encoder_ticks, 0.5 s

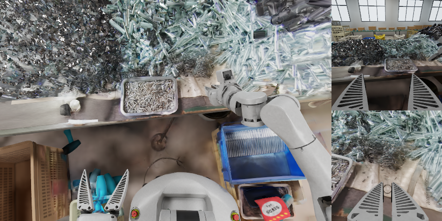R joints -2 -25 -46 -76 75 -60 -33, 706 -91 31, 54 17 -82, 29 -96 0, 21. L joints 127 -4 -9 -164 -5 18 -5, 340 274 185, 93 4 -36, 4 -100 -1, 119. Camera 360 75 796, 30 3 -95, 3 -100 -2
2027,1758,1521,1188,2901,1362,1675,21,3496,2001,1951,185,1992,2248,1991,119

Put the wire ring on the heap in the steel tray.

2030,1757,1529,1177,2910,1352,1663,18,3496,2001,1951,185,1992,2248,1991,119
